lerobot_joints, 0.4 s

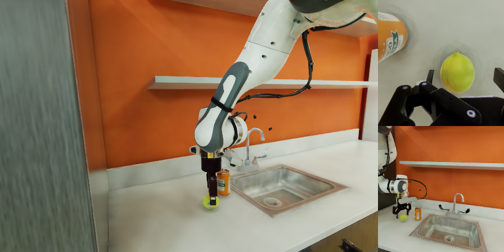R joints 12 23 2 -129 -1 151 -52, 524 128 154, 0 0 -100, -90 44 0, 86. Camera -45 454 522, 91 -39 -13, -40 -92 -4
{"j1.pos": 11.9, "j2.pos": 22.7, "j3.pos": 1.7, "j4.pos": -129.0, "j5.pos": -1.5, "j6.pos": 151.4, "j7.pos": -51.6, "grip.pos": 98}

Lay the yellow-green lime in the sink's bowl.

{"j1.pos": 11.8, "j2.pos": 25.8, "j3.pos": 1.6, "j4.pos": -127.4, "j5.pos": -1.8, "j6.pos": 153.3, "j7.pos": -52.0, "grip.pos": 98}
